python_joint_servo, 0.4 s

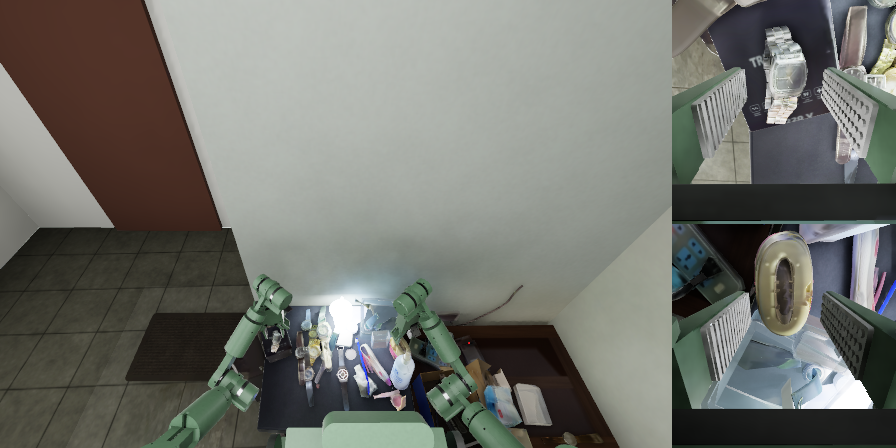R joints 154 -111 63 64 19 -127 16, 469 -208 148, 0 0 -100, -43 90 0, 50. L joints -131 -100 120 -86 -16 126 -44, 488 282 133, 0 0 -100, 10 -100 0, 54. Camera -54 68 1280, 71 -1 -71, 0 -100 2
right.servo_j([2.684, -1.935, 1.107, 1.111, 0.329, -2.213, 0.288])
right.gripper.move(0.050)
left.servo_j([-2.292, -1.741, 2.095, -1.504, -0.276, 2.196, -0.766])
left.gripper.move(0.054)

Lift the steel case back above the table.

right.servo_j([2.709, -1.955, 1.122, 1.097, 0.324, -2.228, 0.291])
right.gripper.move(0.052)
left.gripper.move(0.055)
